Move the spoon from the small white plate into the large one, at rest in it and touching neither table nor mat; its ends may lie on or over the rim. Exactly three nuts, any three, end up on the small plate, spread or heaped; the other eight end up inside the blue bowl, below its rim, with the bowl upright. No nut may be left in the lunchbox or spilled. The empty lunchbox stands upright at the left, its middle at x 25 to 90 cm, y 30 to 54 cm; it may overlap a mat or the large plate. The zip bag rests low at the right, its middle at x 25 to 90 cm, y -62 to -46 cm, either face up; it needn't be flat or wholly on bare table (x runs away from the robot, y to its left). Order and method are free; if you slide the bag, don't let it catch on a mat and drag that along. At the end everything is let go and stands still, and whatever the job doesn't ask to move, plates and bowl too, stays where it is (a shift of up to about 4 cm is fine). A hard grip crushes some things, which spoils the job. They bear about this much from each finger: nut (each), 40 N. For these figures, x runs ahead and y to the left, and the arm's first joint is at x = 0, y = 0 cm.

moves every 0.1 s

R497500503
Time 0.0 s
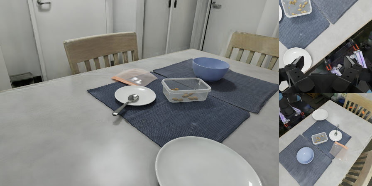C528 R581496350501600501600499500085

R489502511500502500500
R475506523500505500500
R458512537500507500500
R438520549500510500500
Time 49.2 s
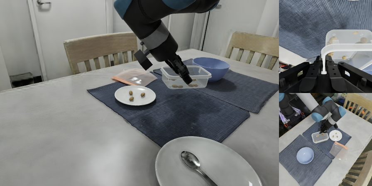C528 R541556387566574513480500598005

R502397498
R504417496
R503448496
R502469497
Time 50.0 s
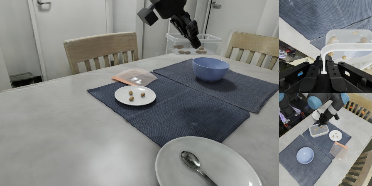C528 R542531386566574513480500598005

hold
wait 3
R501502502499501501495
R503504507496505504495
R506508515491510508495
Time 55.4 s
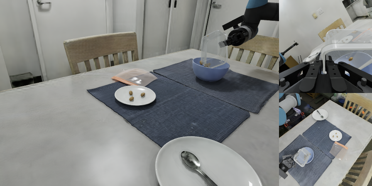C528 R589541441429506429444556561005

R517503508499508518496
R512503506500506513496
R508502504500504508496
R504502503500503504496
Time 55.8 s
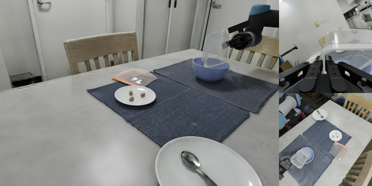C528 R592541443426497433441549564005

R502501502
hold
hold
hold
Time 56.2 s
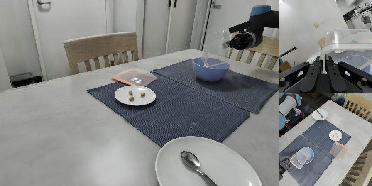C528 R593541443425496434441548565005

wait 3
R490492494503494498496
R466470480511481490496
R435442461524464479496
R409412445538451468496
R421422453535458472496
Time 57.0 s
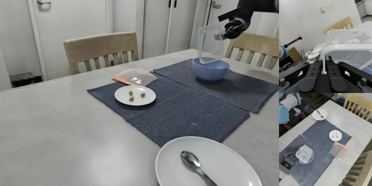C528 R580531436444516419433548556005

R416410449543457467496
R440432463533470476496
R440426463537471475496
R450434469533477480496
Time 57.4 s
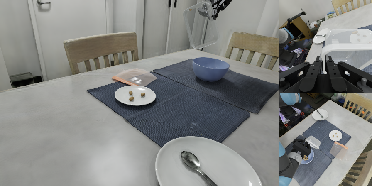C528 R565516426473547416428548550005

R463449477526484486496
R476464485518490491496
R486478492511495495496
R493486496506497498496
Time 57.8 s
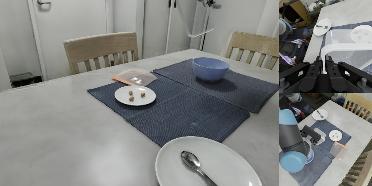C528 R556505421491565425427547550005

R496491497503498499496
R498493498
R499494499
R500495500
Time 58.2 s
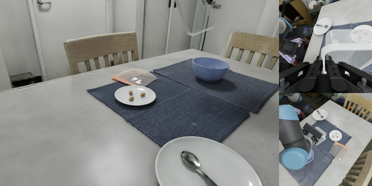C528 R555503421492567426427546550005

R500497500
hold
hold
hold
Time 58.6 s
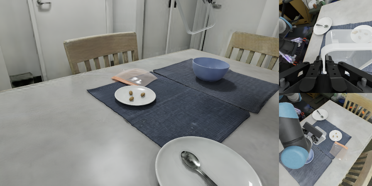C528 R555502421492567426427546550005

R496506500501499498496
R484517498504495493496
R465535496509489486496
R440556493516483478496
R414576489525477471496
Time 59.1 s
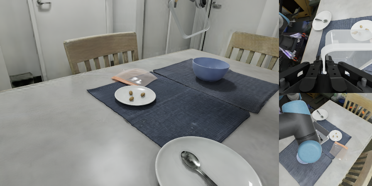C528 R548508420505573432427550548005

R426566490521481476496
R405575485529479473496
R384580477538478473496
R403566480532482479496
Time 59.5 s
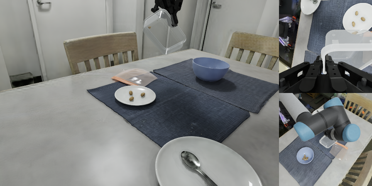C528 R526524416533582454431554547005

R380571469541480480496
R409553474531486486496
R386557460540484488496
R413544466531488492496
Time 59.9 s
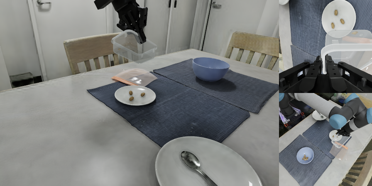C528 R501537410549586486431548554005

R389547449540486495496
R415536458530490498496
R396538439537488501496
R387536423541488506496
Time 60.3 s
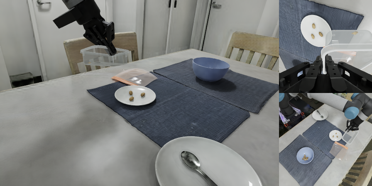C528 R480544401551585513427535558005

R409530435533490505496
R409528426533490508496
R421524428529492509496
R437520437524493508496
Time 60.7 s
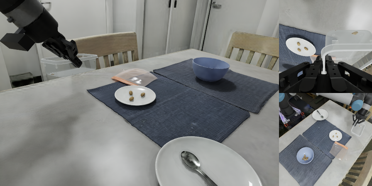C528 R454549382543578545419510558005

R456517454516495506496
R475514471510497504496
R488512484505498502496
R495512492
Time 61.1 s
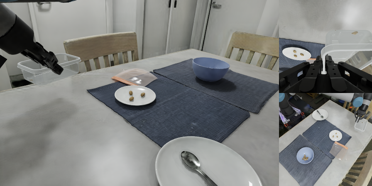C528 R445551373537575555417500556005

R499511496
R500510498
R501508499
R501507500
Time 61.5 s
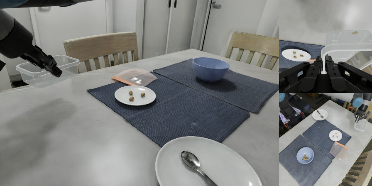C528 R445553372537574556417499556005

R501505500
R501502500
hold
hold
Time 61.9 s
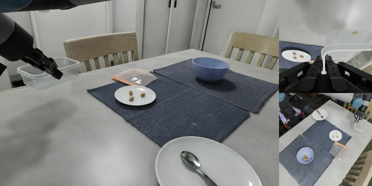C528 R445554372537574556417500556005

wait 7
R499517501
R498550501
R499568501
R500562500
R501547500
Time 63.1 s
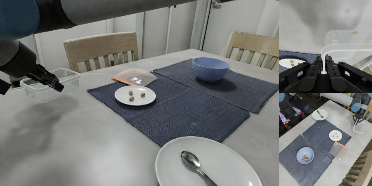C528 R445564372537574556417499556005

R501529500
R501517500
R501511500
R501507500
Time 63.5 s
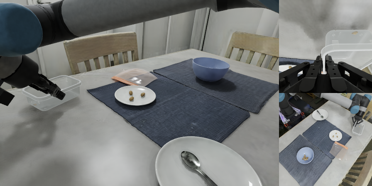C528 R445570372537574556417500556005

R501503500
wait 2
R500498500
R500498500
R500498500
R500498500
R500498500
R500498500
R500498500
R500498500
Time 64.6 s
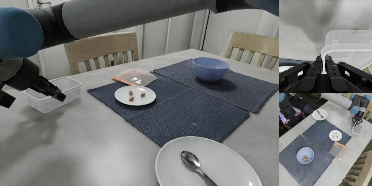C528 R445571372537574555417500556005

R500498500500500500536
R500498500500501500536
R500498500500501500536
R499498501500500500536
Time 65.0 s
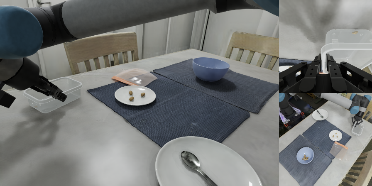C528 R446571372538574555417500556019

R499499501500500500529
R499500501500500500513
hold
hold
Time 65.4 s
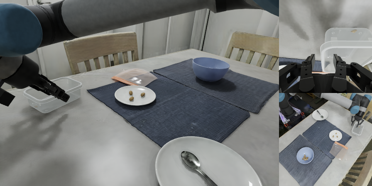C528 R445570372538574555417500556040

hold
R500503499
R500503499
R500502499
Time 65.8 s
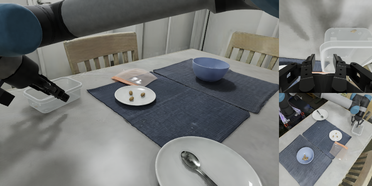C528 R445571372538574555417500556040

R500502499
hold
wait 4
R505491509500504504500
R515475525498513510500
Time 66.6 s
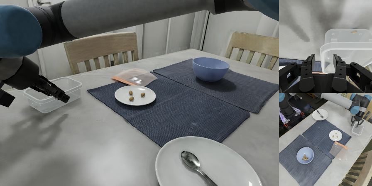C528 R446571373538575555418500557040

R520466533498517513500
R518468530498515512500
R513474522499511509500
R508483513500506505500
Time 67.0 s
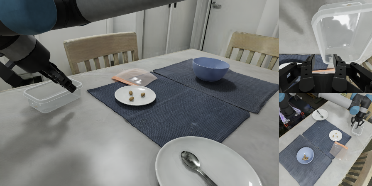C528 R450565379537579549425494566040

R504488507500503503500
R502491504
R501493503
R500494502
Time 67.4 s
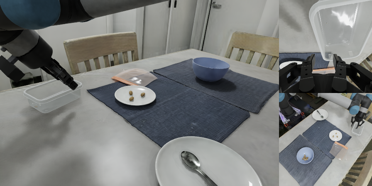C528 R450564380537580548427493568040

R500496502
R500497501
hold
hold
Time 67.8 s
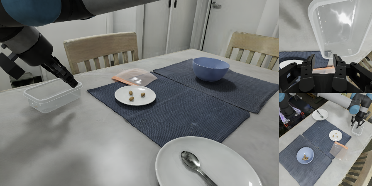C528 R450562381536580548427492568040

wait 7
R503502504500503502500
R511501516499510507500
R523500535498521515500
R538497556496534525500
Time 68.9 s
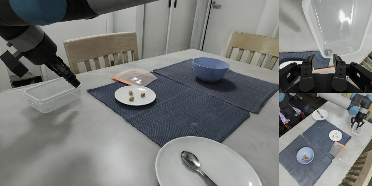C528 R452563383536581546430491571040

R553492575495547534500
R566487589494558541500
R576481596494566545500
R561482575495552536500
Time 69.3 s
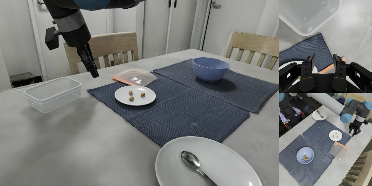C528 R467561404524593527476479595040

R565477575495554537500
R568473572494555537500
R572468572493557538500
R572466568493555537500
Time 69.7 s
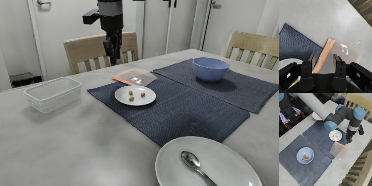C528 R481557419507598517520482596040

R565467557494548533500
R551472542495537525500
R534480527497524517500
R520487516498514510500
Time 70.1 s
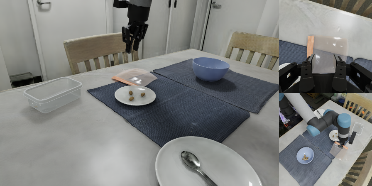C528 R496549433486598513558498581040

R510492508499507505500
R505495504500504503500
R502496502
R501497501
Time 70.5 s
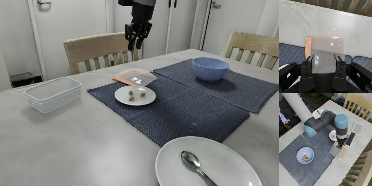C528 R498548434484598513562500579040

R501498501
hold
hold
hold
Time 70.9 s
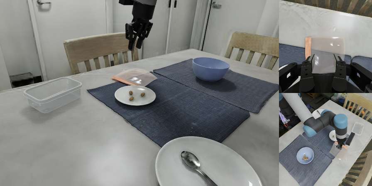C528 R498548434483598513562500578040

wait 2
R497507502
R492523507502499502500
R485545513504499505500
R480567517507499509500
R477582517508500511500
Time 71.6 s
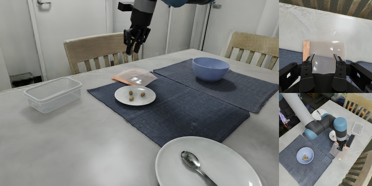C528 R495555437479596517562500578040

R479584514508500511500
R484572510507500509500
R490553505505500506500
R495535502503500503500
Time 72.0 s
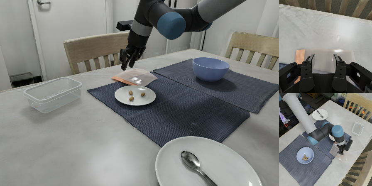C528 R490571441471593523562500578040

R498522500
R499514499
R500511498
R500509498
